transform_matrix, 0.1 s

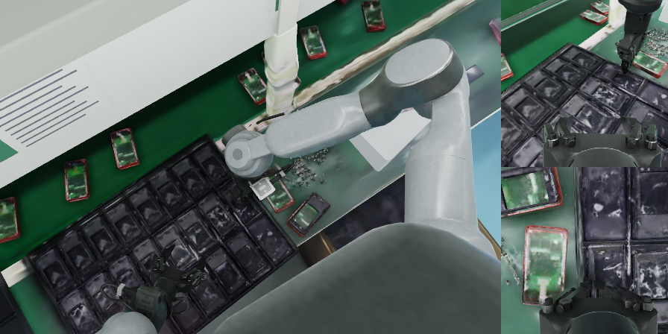R 374 -156 14, -1 0 -100, -11 99 0, 8. L 306 47 113, 47 -53 -71, -74 -67 0, 74. Camera 114 -9 1080, 29 -17 -94, -51 -86 0
right matrix: -0.994 -0.106 -0.007 0.374 -0.106 0.994 0.000 -0.156 0.007 0.000 -1.000 0.014; gripper: 0.008
left matrix: 0.476 -0.743 0.471 0.306 -0.523 -0.670 -0.527 0.047 0.706 0.005 -0.708 0.113; gripper: 0.074

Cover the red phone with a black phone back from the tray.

right matrix: -0.994 -0.107 -0.005 0.374 -0.107 0.994 0.001 -0.158 0.005 0.002 -1.000 0.029; gripper: 0.000
left matrix: 0.477 -0.742 0.471 0.306 -0.522 -0.670 -0.527 0.047 0.707 0.005 -0.707 0.112; gripper: 0.076
